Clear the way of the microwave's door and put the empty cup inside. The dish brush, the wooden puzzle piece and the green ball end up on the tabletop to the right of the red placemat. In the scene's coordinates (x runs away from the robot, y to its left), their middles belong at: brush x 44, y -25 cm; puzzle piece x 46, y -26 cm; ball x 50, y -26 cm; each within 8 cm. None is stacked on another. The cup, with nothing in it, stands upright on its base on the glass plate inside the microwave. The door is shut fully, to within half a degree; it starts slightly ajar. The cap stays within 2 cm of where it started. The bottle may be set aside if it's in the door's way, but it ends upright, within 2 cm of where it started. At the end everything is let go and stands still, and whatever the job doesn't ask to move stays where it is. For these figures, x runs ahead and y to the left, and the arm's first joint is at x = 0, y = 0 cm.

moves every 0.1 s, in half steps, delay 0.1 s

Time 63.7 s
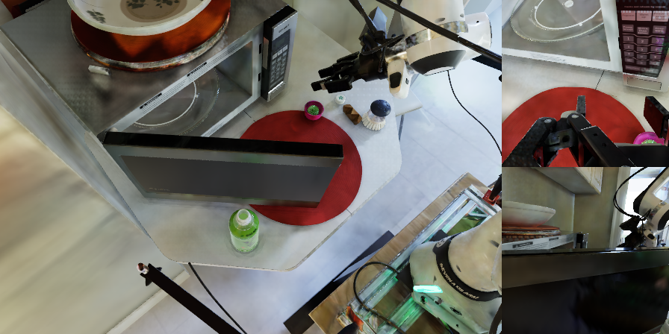C563 R541660392421557521542526587063e600532305

R530586518509524521507
R521566513507516516500
R525566511512516510508
R525564511519516508508
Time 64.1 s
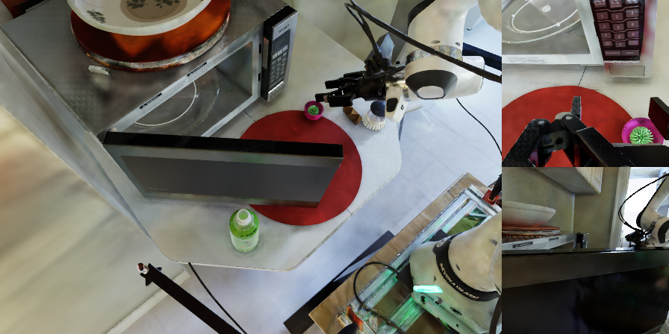C563 R546672394421551533550525583069e593537313

R523562510523516507508
R517550504516512506500
R516544503517510502507
R511536502517508502507
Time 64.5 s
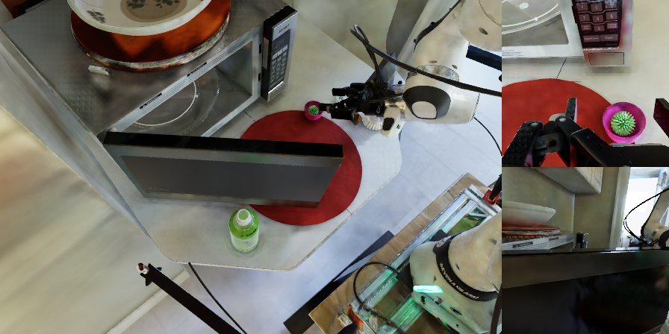C563 R551682395425547546558515580082e587542320

R507530501520506501506
R504526498517506502500
R503522497514504502500
R498514499510502503500
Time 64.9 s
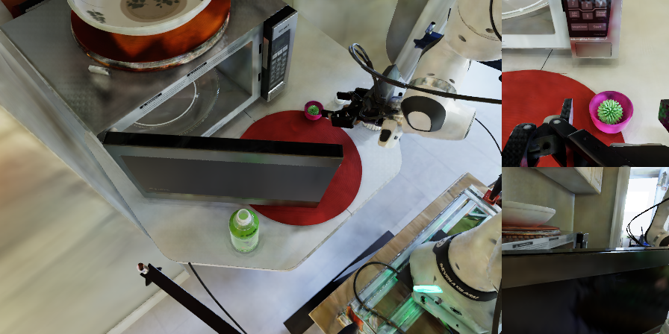C563 R554686395428545552561507579085e584544323

R497510497510502503500
R497510497510502503500
R497510497511504502500
R498512496511504502500
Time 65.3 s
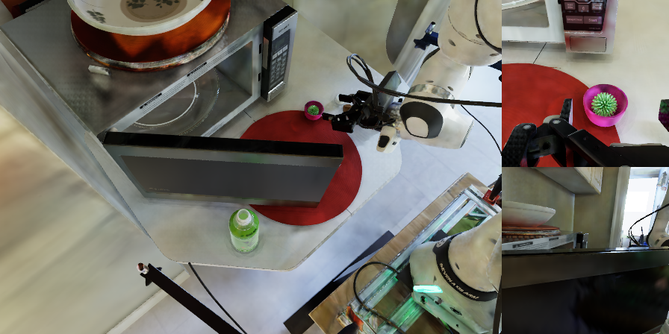C563 R555688395430544556563502578085e583546325

R495508496507502504500
R491502495503500505500
R489498498502498507500
R487494500502498507500
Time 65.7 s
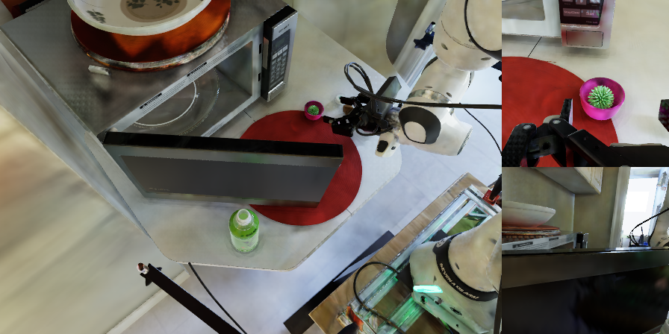C563 R556690395431543558564499577085e582547326

R487494500502498507500
R487494500501500508500
R490496499500500506500
R493498499
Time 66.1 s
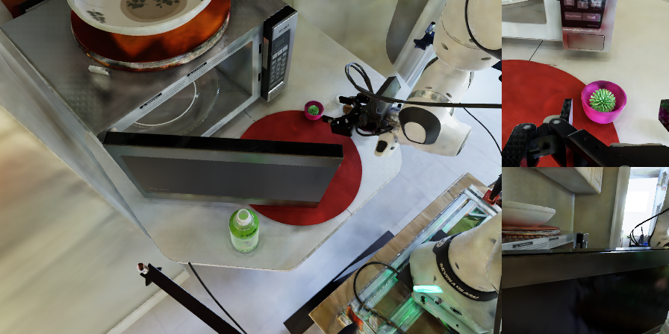C563 R555689395430541558564500577085e582548327

hold
hold
hold
hold
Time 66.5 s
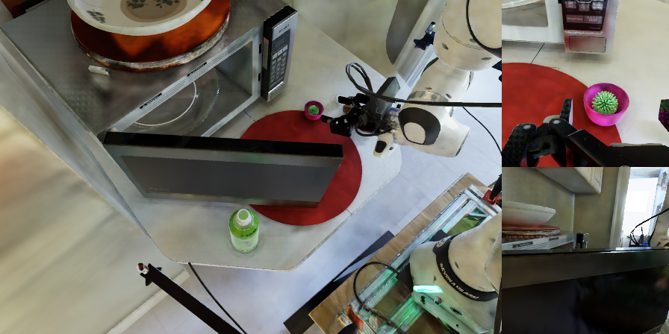C563 R554689395430541558564500577085e582548327

hold
R491516508
R479532516
R469542524
R467548527
R469546526
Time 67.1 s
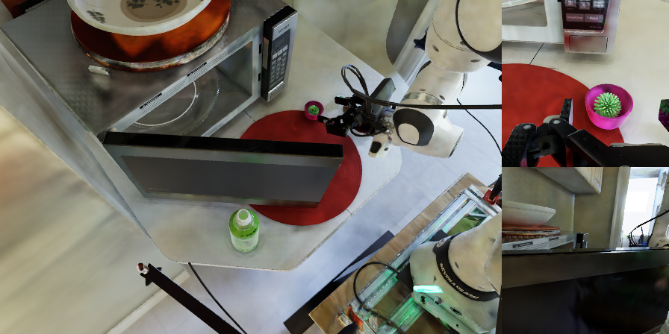C563 R550693397430540559564500577085e579551329

R476542525
R484530518
R487524518
R488518516
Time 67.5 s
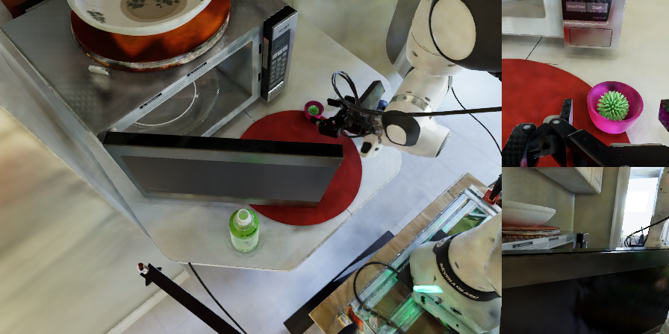C563 R548697399430541558564500577085e576555332

R487516515
R487516515
R485518514
R488516514
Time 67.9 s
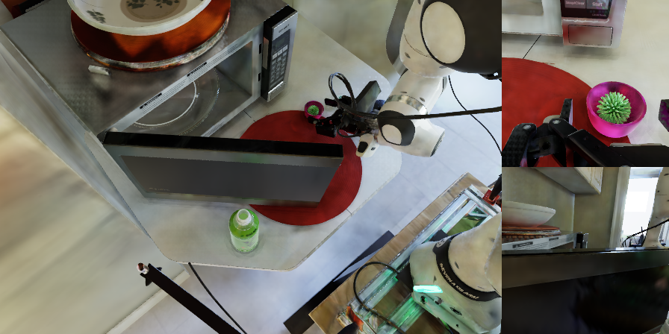C563 R546698401430541558564500577085e575557333

R491514511e502512513
R495510509e505508512
R499508507
R502506507
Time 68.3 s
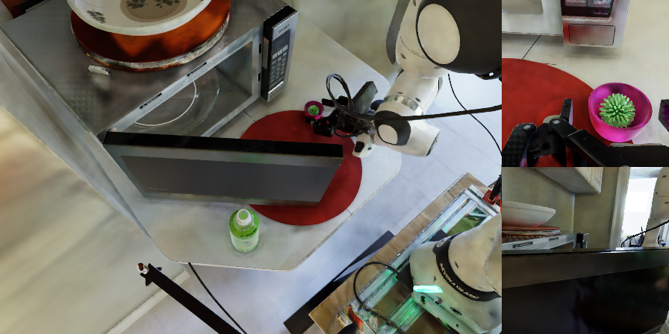C563 R545699401429540558564500577085e575558334

R500504503
R499504502
R499506502
R499506502
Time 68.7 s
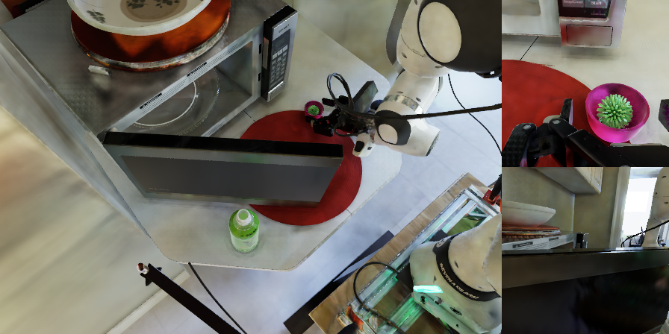C563 R545699402429540559564500577085e575558335

R500506500
hold
hold
hold
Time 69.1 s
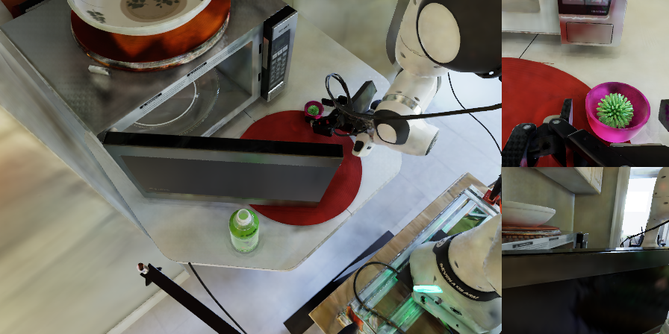C563 R545700402430541558564500577085e575558335

hold
hold
R500498500500498500460
R500498500500498500460
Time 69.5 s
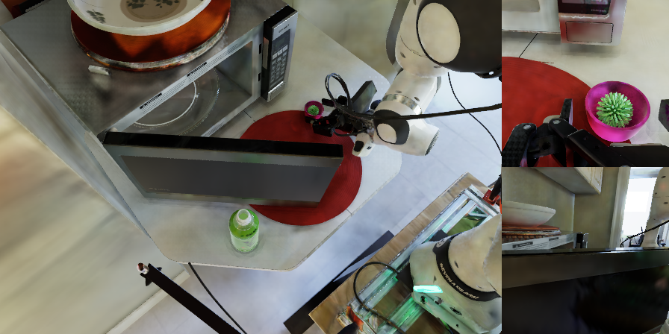C563 R545700402430541558564500577082e575558335

R500498500500498500460
R501498498500498500460
R501500498500498500460
R501500498499500502460
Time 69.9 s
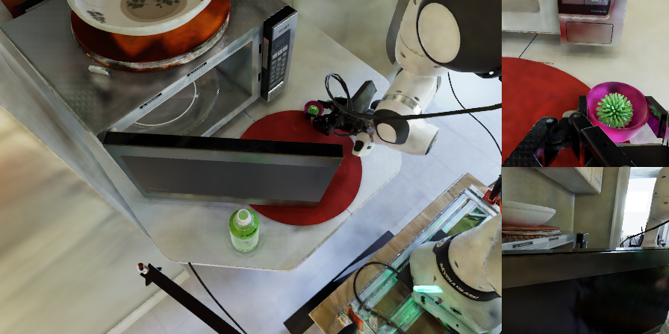C563 R545700402430541558564500577059e575558335

R501500498499500502460
R501500498499500502460
hold
hold
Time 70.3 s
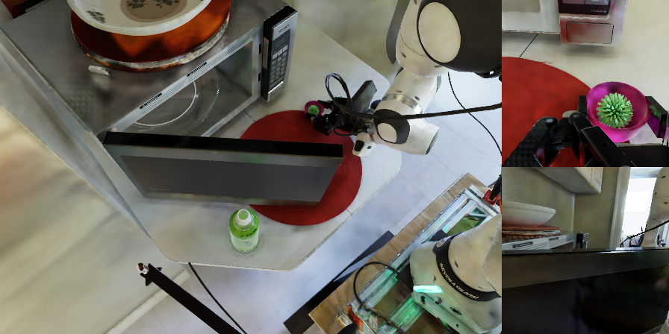C563 R545700402429541558563500577059e575558335

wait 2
R501476498496500502490
R503452497492500501490
R508440499476498498490
R510430501463498494490
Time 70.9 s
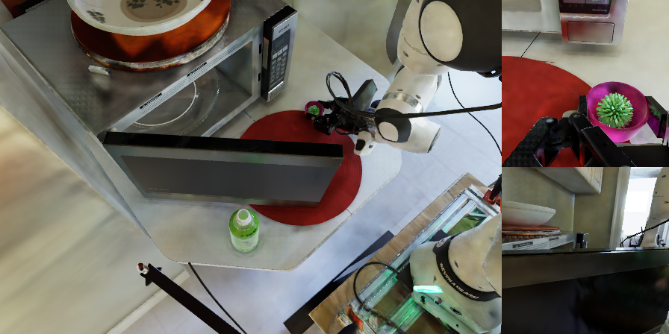C563 R546699401429544555562503578059e577556333

R512430505455498491490
R512434508452500488490
R513444506453498484490
R515454505453498481490
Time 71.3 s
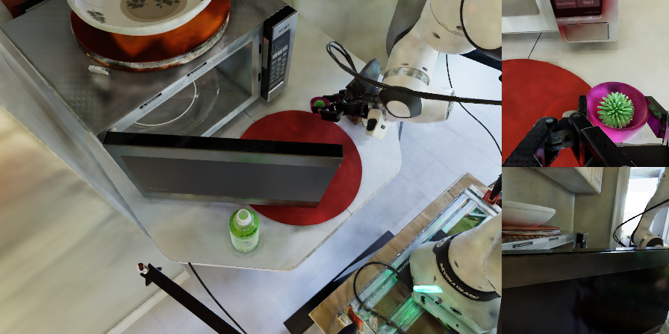C563 R550693402431561540561518577059e583548327

R516462506457494474490
R518468507459492470490
R519472508467488464490
R519474508473486461490
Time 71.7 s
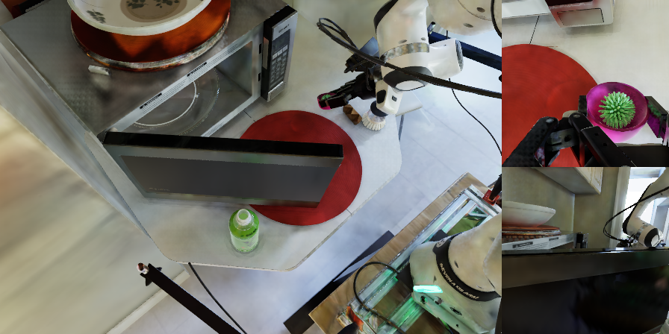C563 R555689403441578520560526576059e585544323

R520478507481480460490
R520480507487476460490
R520484507493472459490
R522486508497470461490
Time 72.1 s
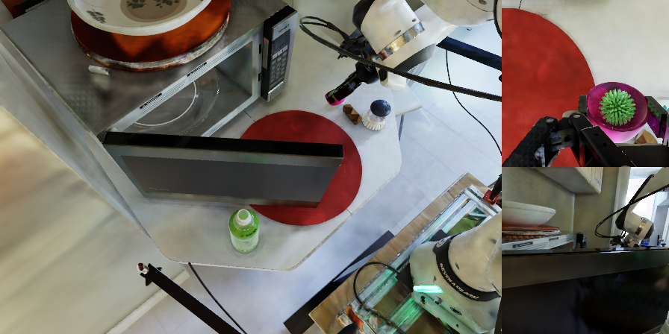C563 R561687404458591506554520582059e584543321

R519490508500468463490
R519494508502466464490
R519498508504462464490
R521502510504462464490
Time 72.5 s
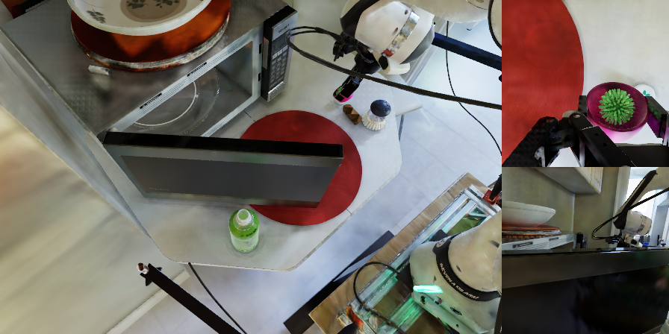C563 R566686406476597500541510591059e582543320

R521506513502460464490
R523508517502460464490
R523512522500460463490
R525512524497458463490
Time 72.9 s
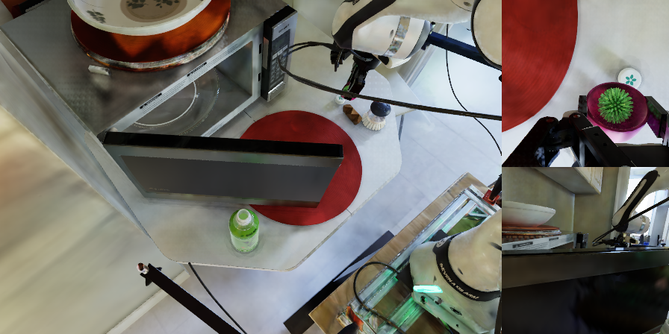C563 R572686408494600499521502598059e578545320

R526514528494458464490e453536515
R529516530492458464490e452540519
R534520540489460464490
R539522547489460464490
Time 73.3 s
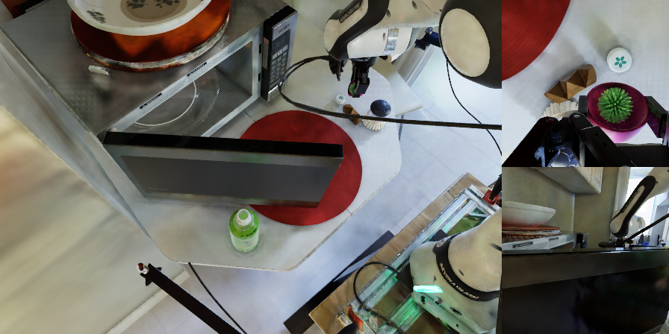C563 R579689413515599498498502600059e571551323

R541528559489462464490
R540532564489464467490
R536532562489470472490
R522526548491478479490
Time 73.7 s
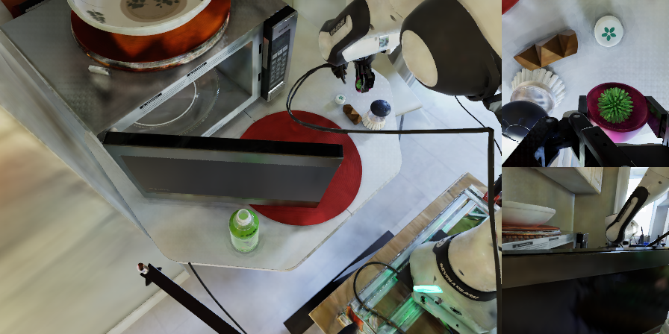C563 R586693421529596499485505599059e567557327

R516520543494482482490
R511516536496484483490
R507512532497486485490
R502510528499488486490
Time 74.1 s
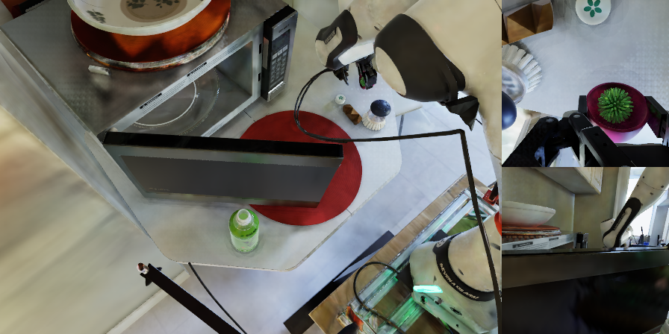C563 R590696426538593501479507597059e563564331

R500508524499488489490
R497506521501490490490
R496504517501490490490
R494502516508486481490
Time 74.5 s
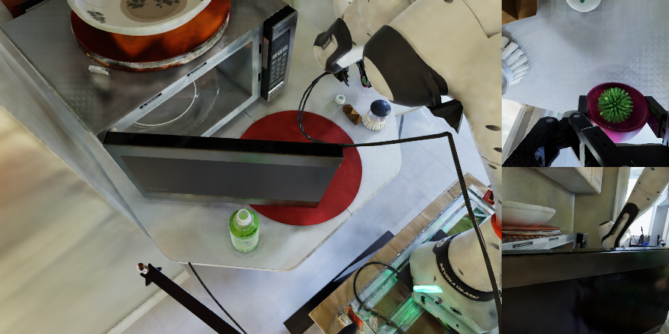C563 R592698430543590503475508597059e560569331

R493502515518482470490
R489502509524478460490
R486506501528478455490
R489504498528478452490
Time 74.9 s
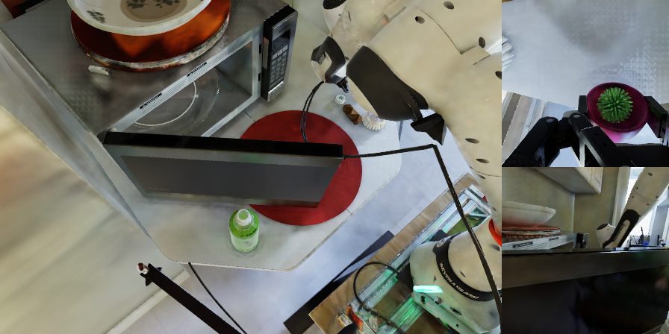C563 R593698431555583514468505595059e553574328

R492502501529480451490
R495496506525482458490
R497492510523484464490
R497490513517488477490
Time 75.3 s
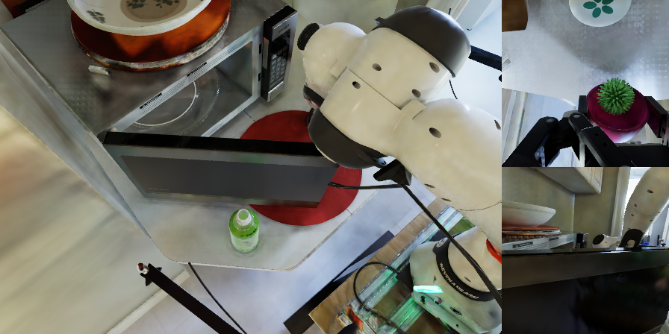C563 R593700430570566528461502592059e541586319

R495486512510492488490
R492484509507496495490
R489484507
R485484505
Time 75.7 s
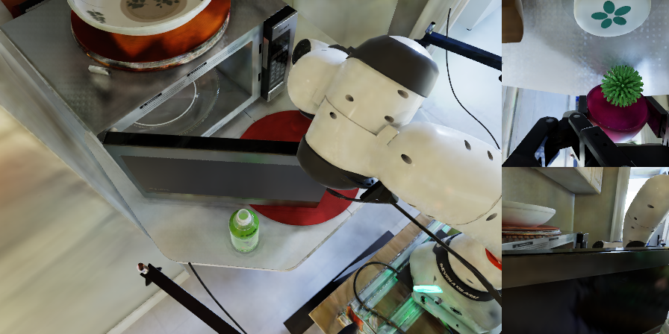C563 R595700431572562531459501591059e538591316

R482488503
R482490500
R486494498
R491496498
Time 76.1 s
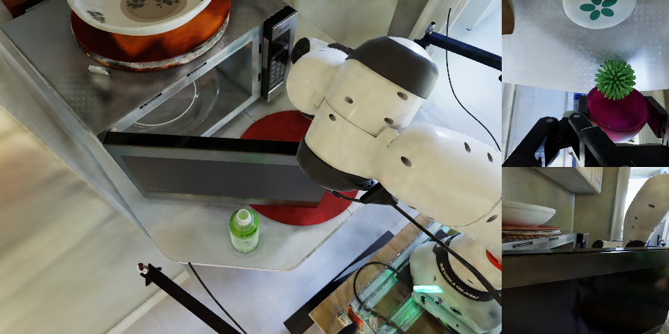C563 R592699432572561533458500591059e538591316

hold
R503500497
R505500497
R504500495
R503500497
